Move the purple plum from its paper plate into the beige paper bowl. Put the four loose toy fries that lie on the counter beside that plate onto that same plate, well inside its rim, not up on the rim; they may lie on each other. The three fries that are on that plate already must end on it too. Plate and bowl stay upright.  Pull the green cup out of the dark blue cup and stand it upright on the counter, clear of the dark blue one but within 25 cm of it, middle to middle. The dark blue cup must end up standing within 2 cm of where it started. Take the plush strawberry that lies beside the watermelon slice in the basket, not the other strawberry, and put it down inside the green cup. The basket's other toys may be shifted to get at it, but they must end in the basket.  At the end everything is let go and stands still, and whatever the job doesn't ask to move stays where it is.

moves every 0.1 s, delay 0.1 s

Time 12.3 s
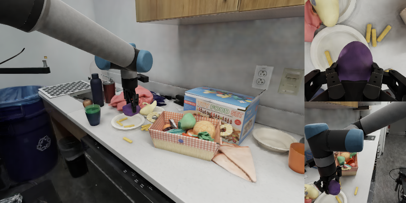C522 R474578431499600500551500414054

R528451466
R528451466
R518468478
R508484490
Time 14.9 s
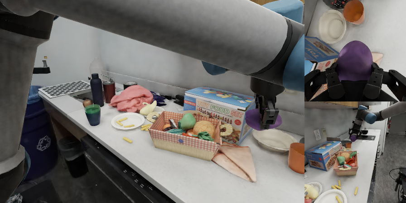C522 R582558359527593526474533409054

R500502500
R500503500
R500502500
R500502500
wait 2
R505503503
R517508509
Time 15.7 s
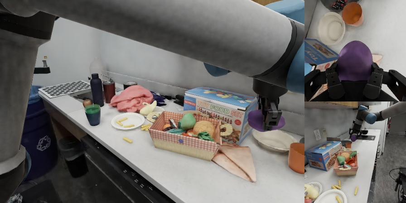C522 R583558359527593526473533409054

R533515519
R547524529
R556535538499500500490
R559545545498500500490
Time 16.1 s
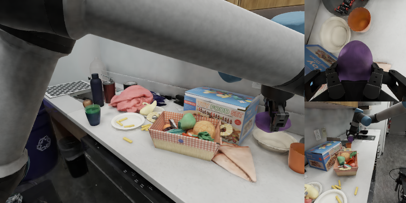C522 R595564366527593526473533409054

R557553549
R551557550498500500490
R542558547
R532554541
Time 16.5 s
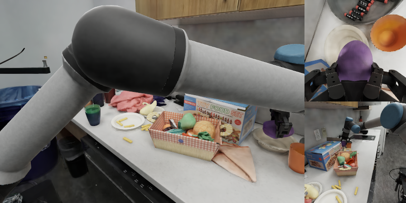C522 R615582383528593524473531409054

R521545532
R512530521499500500490
R504514510
R501505503
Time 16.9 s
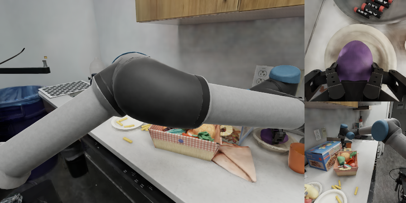C522 R623596393528593523473531409054

hold
hold
hold
hold
R499500501499500500522
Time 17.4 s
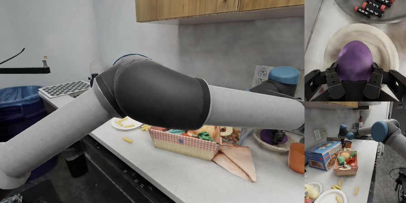C522 R623597394528593523473531409054

R499500501499500500522
R500500500500500500522
R500500500500500500517
R494479495
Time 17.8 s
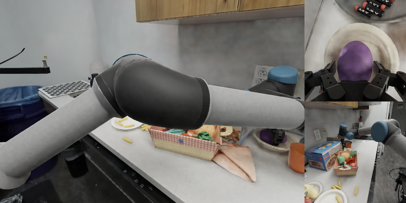C522 R623597394528593523473530409076

R487458490
R482440486
R483439485
R489459490
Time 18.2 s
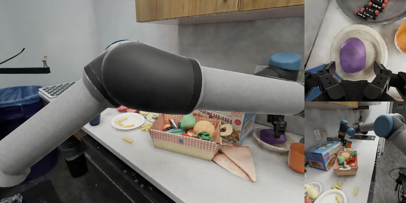C522 R618581390528594522473529408076

R495479495
R500495499
R500496499
R500496500
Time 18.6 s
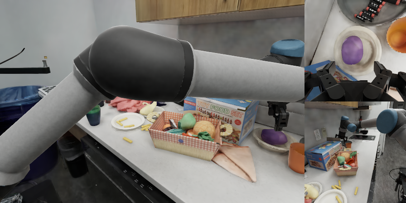C522 R616577389528594522473529408076

R500497500
R500497500
R500497500
R500498500
hold
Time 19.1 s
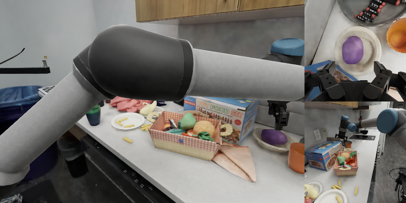C522 R616576389528593522473530408076

hold
R496497496501500500460
R492494492501500500460
R489492490501500500460
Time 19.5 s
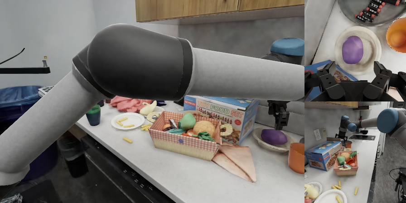C522 R616576388528593523473530408068

R490491490500500500465
R489492490500500500481
R489492490500500500490
R489492490
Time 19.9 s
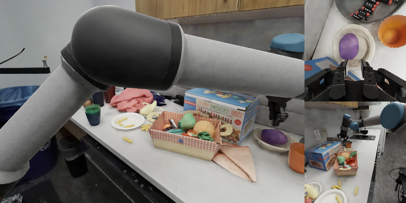C522 R611572384528593523473530409026

R491493492
R491493491
R491493491
R490492490
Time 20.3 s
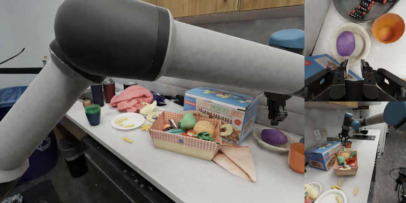C522 R608570381528593523473531409026

R489492490
R489492490501500500500
R489493490
R489493490
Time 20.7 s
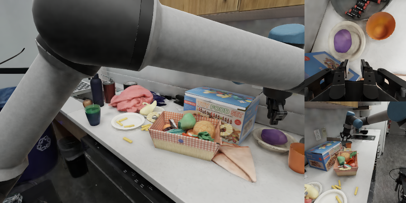C522 R604567377528593524473531409026

R491494491
R491493491
R491493491
R489492490
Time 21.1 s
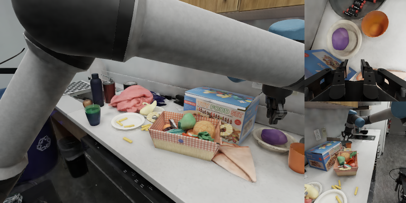C522 R600564374528593524473531409026

R489493490501500501500
R489493490
R489493490
R489493491
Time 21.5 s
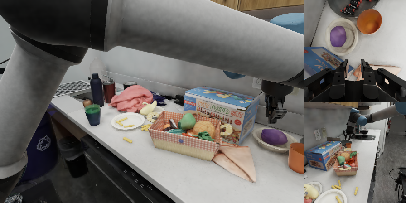C522 R597562371527593525473532409026

R491494492
R492494492
R493495493
R492495493
